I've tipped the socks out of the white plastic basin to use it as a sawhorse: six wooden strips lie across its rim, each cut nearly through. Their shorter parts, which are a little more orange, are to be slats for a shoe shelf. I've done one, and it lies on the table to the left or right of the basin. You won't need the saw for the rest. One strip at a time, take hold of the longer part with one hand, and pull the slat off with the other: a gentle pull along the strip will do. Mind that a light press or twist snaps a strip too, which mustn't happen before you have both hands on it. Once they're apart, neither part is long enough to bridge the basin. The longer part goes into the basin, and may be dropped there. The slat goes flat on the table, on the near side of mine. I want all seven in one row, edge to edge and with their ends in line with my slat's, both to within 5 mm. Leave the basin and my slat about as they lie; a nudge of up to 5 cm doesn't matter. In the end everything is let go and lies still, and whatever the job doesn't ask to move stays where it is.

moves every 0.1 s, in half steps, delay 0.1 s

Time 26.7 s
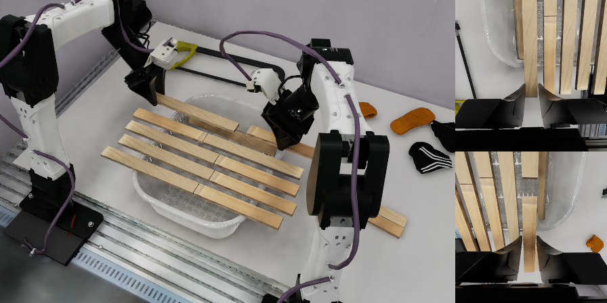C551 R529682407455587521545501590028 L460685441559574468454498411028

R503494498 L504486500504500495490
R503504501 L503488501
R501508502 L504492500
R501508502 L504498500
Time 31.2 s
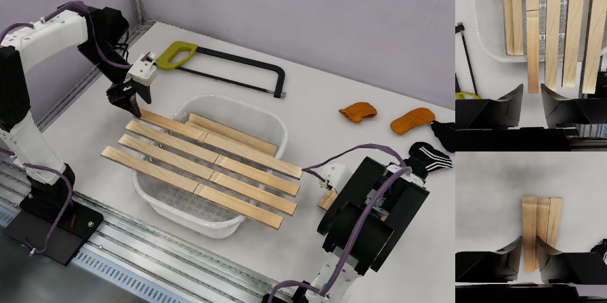C551 R572720380468584544554478581028 L452685433563574477456510411041

L498500497
hold
hold
hold
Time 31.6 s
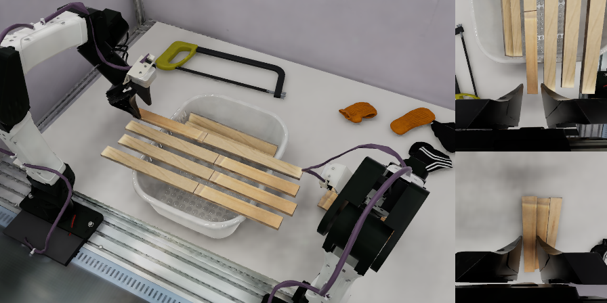C551 R572720379468584544554478581028 L452685432564574477455511411041

hold
hold
hold
hold
hold
hold
R499500498
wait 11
R503498501500500500514
R503498501500500500510
R503498501500500500509
hold
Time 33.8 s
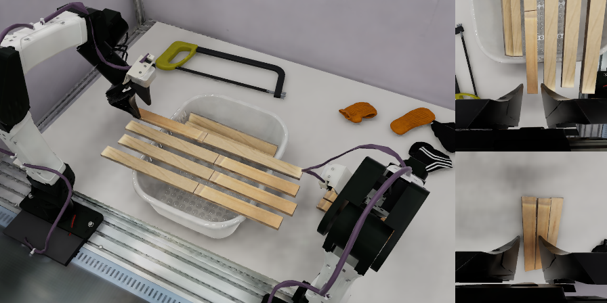C551 R571720379468584544554478581038 L451685432564574477455511411041

hold
hold
R501462502 L500502500
R500426500499498503500 L500506500498500501500
R501370502500494507500 L500508500
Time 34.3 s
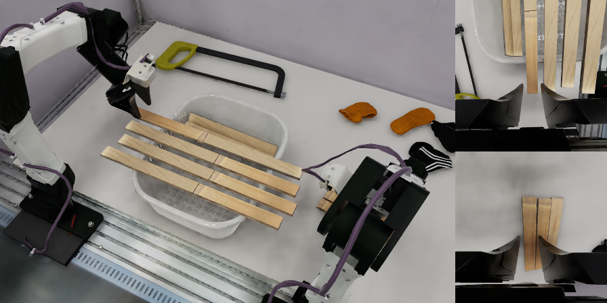C551 R571719379468584544554479581038 L451685432564574477455511411041

R500330500500490512500 L500510500497500502500
R480326494499486520500 L498510501
R449342488494484528500 L498510501
R403384489489482535500 L498510501
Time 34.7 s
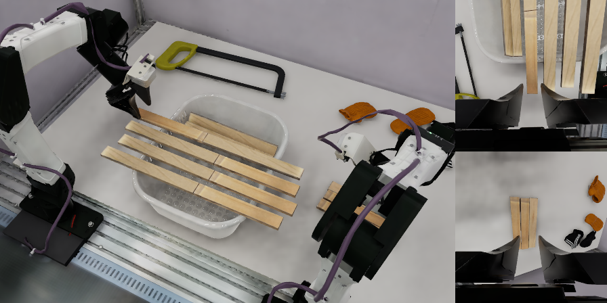C551 R577695383468583546552474582038 L451685432564574477455511411041

R374412496488484536500 L500510500
R338448514488484536500 L500510500
R320466528489488535500 L500510500
R316474540495494532500 L500510500
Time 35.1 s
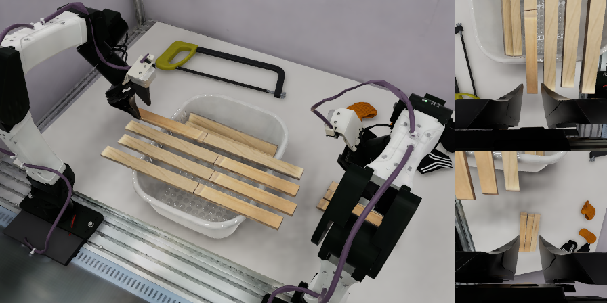C551 R562683385455580539545483588038 L451685432563574477455510411041

R317482544495498532500 L500508500
R364506540496504527500
R408522535497508521500
R457530525500510514500
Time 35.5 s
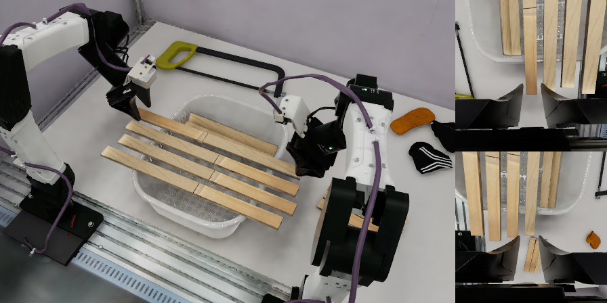C551 R536682390444577531539491592038 L451686432563574475455508411041

R481530519502510511500
R488516518505506508500
R487506513505502508500
R486496511504500507500
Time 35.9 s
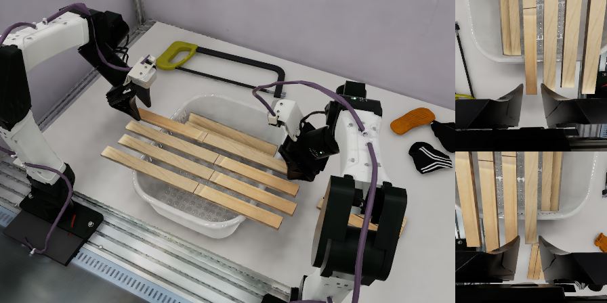C551 R534687391444576533544493590038 L451686432563574475455508411041

R487496509504500507500
R485496507503500508500
R485496507503500508500
R487496506502500506500
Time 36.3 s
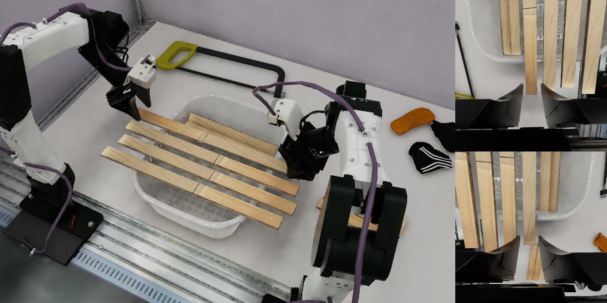C551 R534687392444575534544493589038 L451686432563574475455508411041

R489498502
R493500500
hold
hold
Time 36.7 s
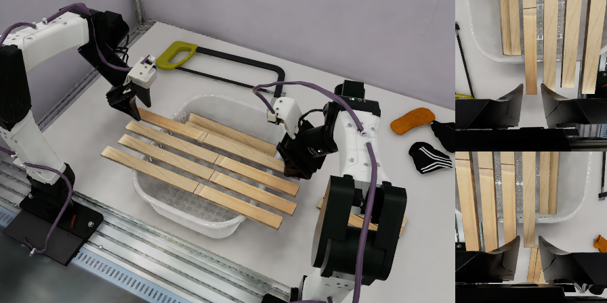C551 R532686393442574534544493589038 L451686432563574475455508411041

hold
hold
L501500502
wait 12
R500510500497500499500 L502508503497500502500
R501520502494500502500 L502518503492500505500
R501528502489500502500 L500526504489500505500
R502536503487500501500 L500526504489500505500
R502532503489500502500 L500512504495500503500
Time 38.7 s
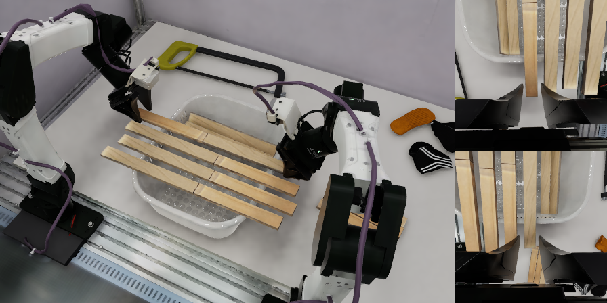C551 R532687393441574533544495590038 L451690432561574472455503411041

R501522502492500503500
R503512501
R502508503 L499496503
R502508503497500499476 L499496503
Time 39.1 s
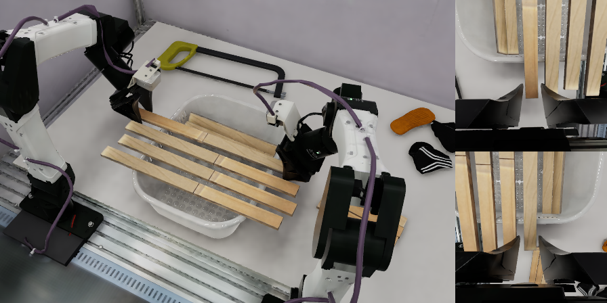C551 R532690393441575531544498590038 L451691432560574470455500411041

R501508502497500499476 L499496503
R502508503498500501482 L501496502
R501506502498500501487 L501496502
R501506502498500501487 L501494502
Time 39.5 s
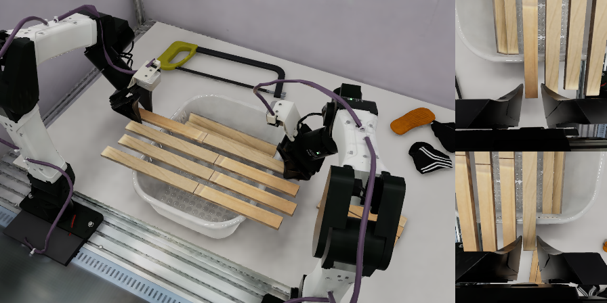C551 R532690393441575530544499590028 L451691432560574470455500411041

R503506501497500499487 L501494502
R503506501 L501494502500500500474
R503506501 L501496502500500500474
R504504500 L501498502500500500481
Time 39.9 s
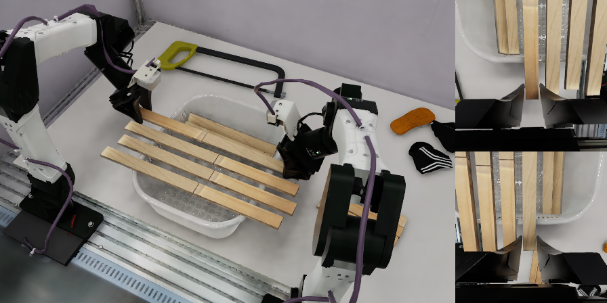C551 R532690393440574530544499590028 L451691433560574471455501411031

R503504498 L500500500499500498488
R505504497 L500500500499500498488
R505504497 L500500500499500498488
R505502497 L493498504
R503500498 L484496508
R503494498 L476484511
R505488497 L469476515
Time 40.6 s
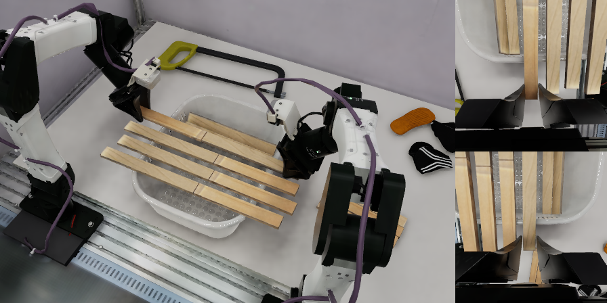C551 R532690394439574530544500590028 L451690433560574470455501411028

R506480494 L470460512
R506472494 L474456505
R506466494 L480458494
R502464496 L481468489494502502490
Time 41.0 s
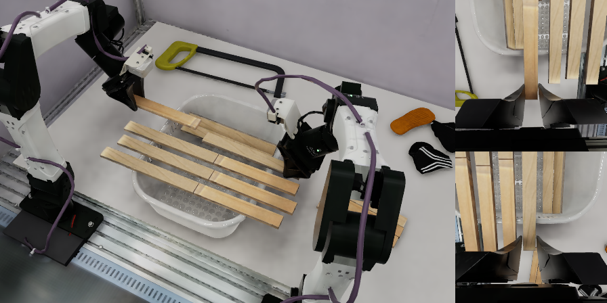C551 R532690393440575528544502590028 L448684437561574473456505410028

R500464500 L482476488492500503490
R499466498507500500490 L484482486492500503490
R497466499507500500490 L485482491492500503490
R498464501507500500490 L486484493494500502490
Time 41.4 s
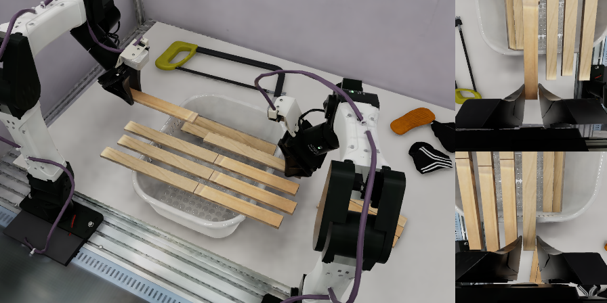C551 R533688393441576527544502590028 L447679437561574473455504411028

R498462501507500500490 L486486493494500502490
R499460503507500500490 L486486493494500502490
R498464501507500500490 L487488494494500502490
R498468501507500500490 L488494493494500502490
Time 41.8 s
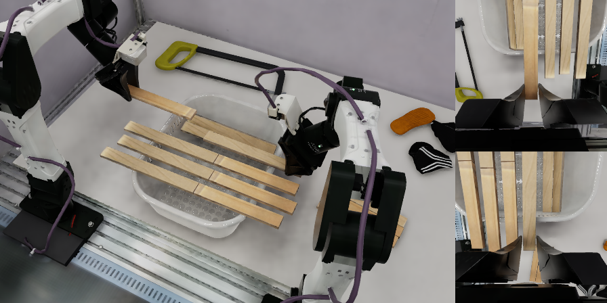C551 R533687393441576527544502590028 L446676437561574473455504411028

R498472501507500500490 L490500492494500502490
R498472501507500500490 L490504492494500502490
R497472502507500500490 L491504494
R498474501507500500490 L492504495
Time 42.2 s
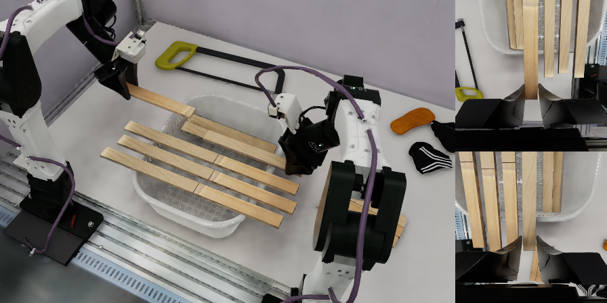C551 R533686393441576527544502590028 L445676437561574472455503411028

R497480499507500500490 L494504494
R496484498 L497502495
R496488498 L498502497
R497494499
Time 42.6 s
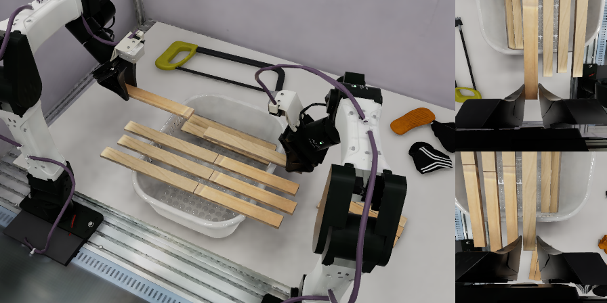C551 R533684393441575529544500590028 L445676437561574471455502411028

hold
R497504499
R498504501
R498504501
R497504499
R497504499
R498504501
R498504501
R498504501
hold
R470504520 L502500499
R442506540 L505498497
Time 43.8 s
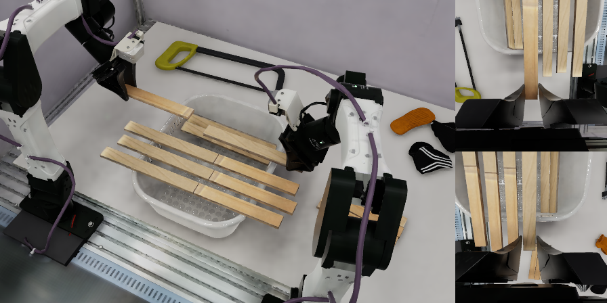C551 R532683393441575530544499590028 L444676437561574471455502411028

R421508558 L507496496
R418508572 L508496495
R441502574502510496490 L510494493
R460494574506512494490 L512492492
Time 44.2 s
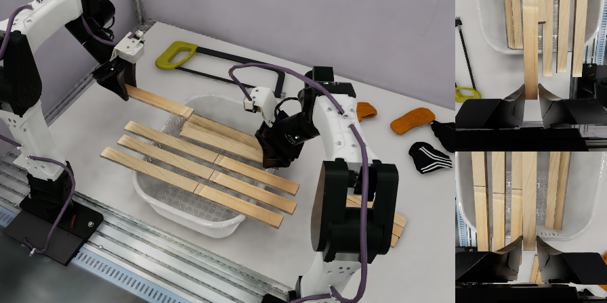C551 R519685397437574524539503592028 L444676437561574471455502411028

R485490557506514494490 L513490491
R501490542507514493490 L515490493500498500490
R510492530506512494514 L515488493
R512494526507510493506 L515486493
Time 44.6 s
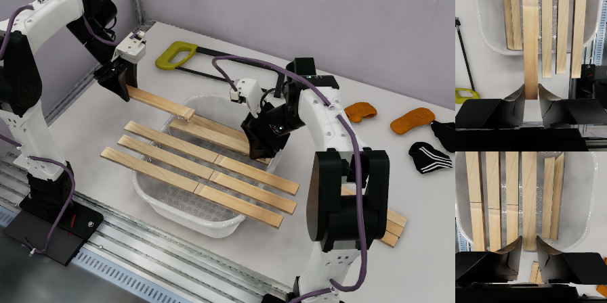C551 R514685403438574525541503591028 L445676436560574470455500411028

R511494524507506493512 L519486493
R511494521507506493500 L522484490504496500490
R509482518506504494500 L540484481506494498490
R506472513504504495500 L555482471506492498490
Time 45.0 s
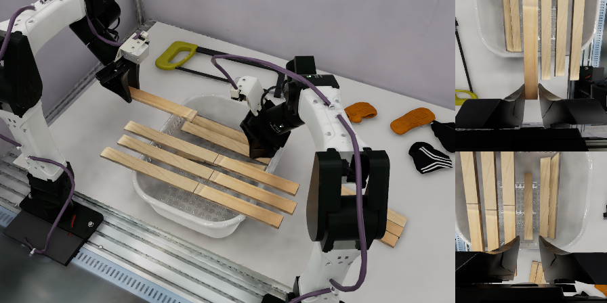C551 R514684404440575528543501590039 L447676435560574469456499410028

R522454500497524492505 L583484451505488497490
R537446481491546489505 L602486441503482498490
R573454455477586484512 L624490434503478498490
R600452438473620480509 L639488434505472497490
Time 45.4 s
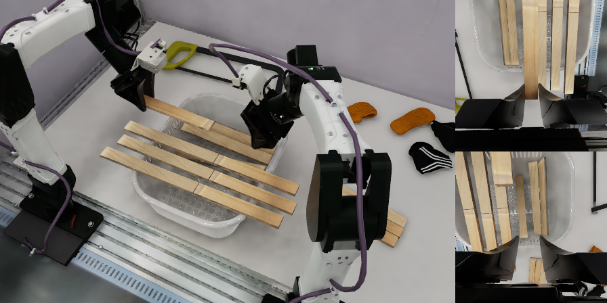C551 R517679407446576535553498585045 L458675425559575469455498411028

R621454429465642480516 L649488440504466495490
R634468423458656482510 L653488442506462494490
R642484421450662489516 L656484447505460492490
R647486417449666495510 L659484447505460490490
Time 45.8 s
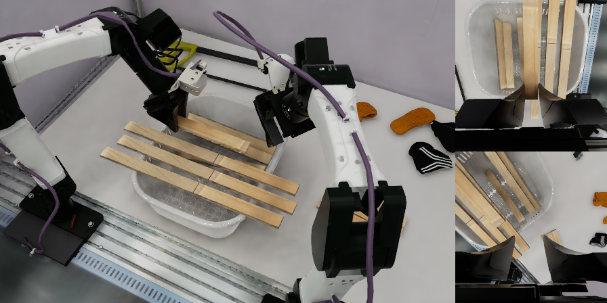C551 R531670400478585548591500540062 L478676410558577472460498409028

R638488416449668502515 L662488452503460491490
R624496415447666510508 L669482455506460487490
R593504419448664519506 L672470460509462480490
R572506423451662527500 L669466460508464476490
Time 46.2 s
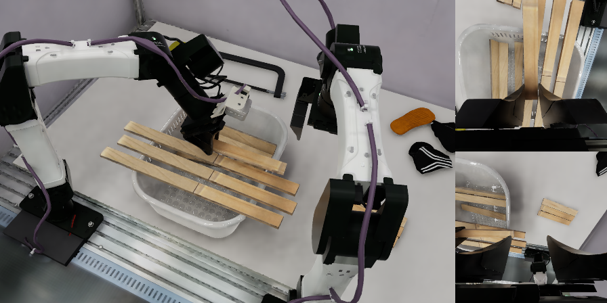C551 R550666393509593535593505464077 L496680398556580478469495405028

R546506427466660536500 L665470460506466477490
R533504433482658542500 L660476461505468478490
R519510438488644541500 L657478458505470478490
R507516448491630541500 L653480456505472478490
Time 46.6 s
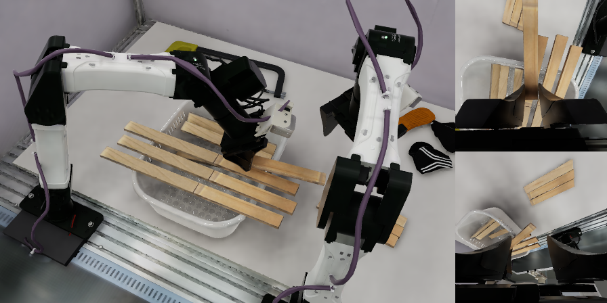C551 R560667387511598515541509409077 L516683389557581486479498402028

R493534457482592531493 L631474463504476476490
R487550465475560523493 L612468471504478476490
R486562471476532515485 L578462488502482477490
R488570474480518510490 L559454495502486477490
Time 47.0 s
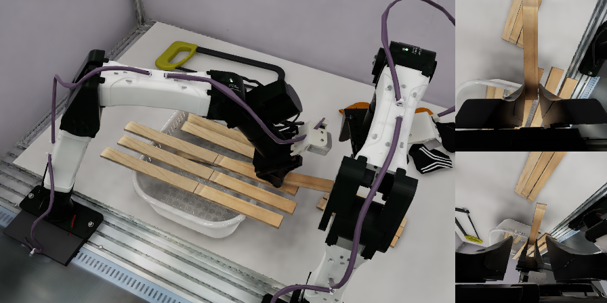C551 R562671383503600507496508400071 L531687383558581491485499401028

R493566478485510507483 L542454502503488479490
R499552487492506503490 L538454499503492479490
R501530490497502502492 L536456501503492479490
R500516488 L537456498501494480490
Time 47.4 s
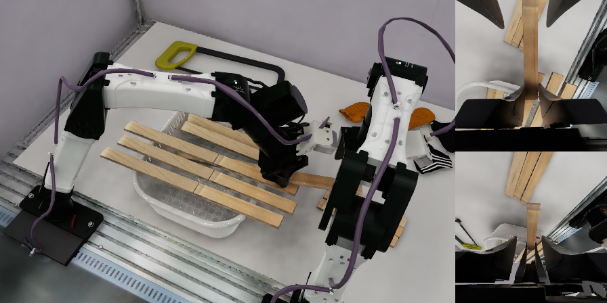C551 R560680382500600501491501400053 L533687383559580493489500401028

R499508484 L534460497501496480490
R497506481494502502500 L528466496501498483490
R496506476492502503500 L518482495501498490490
R496506476492502503500 L506492498
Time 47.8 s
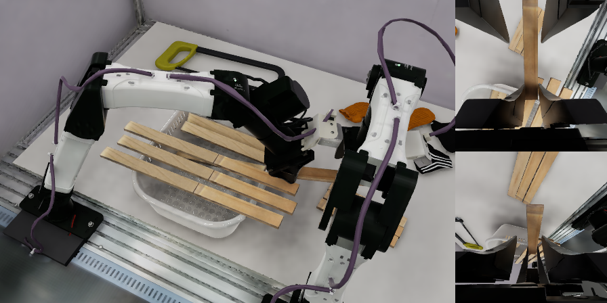C551 R561681383501600503491503400053 L537683383565576495491501400028

R498504478494502502500 L501494502
R495500482
R499496487
R499496491
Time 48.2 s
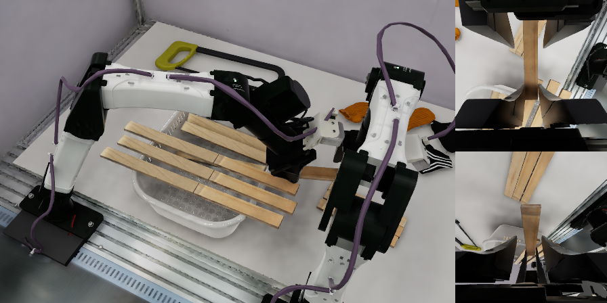C551 R560682382500600501491501400053 L537682382566575495491501400028

R500498493
R501500494
R500502496
hold
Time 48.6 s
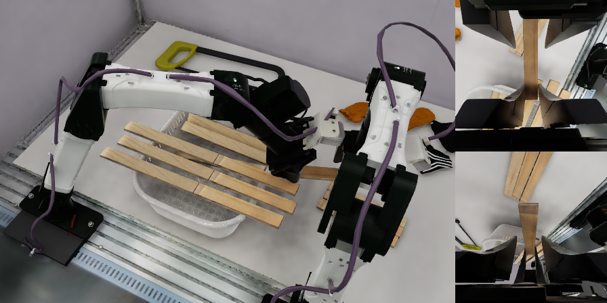C551 R560681381500600501490501400053 L537682382566575495491501400028

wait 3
R504504502500498500500
R506508501499496498500
R506508501
R506506501
R505504504
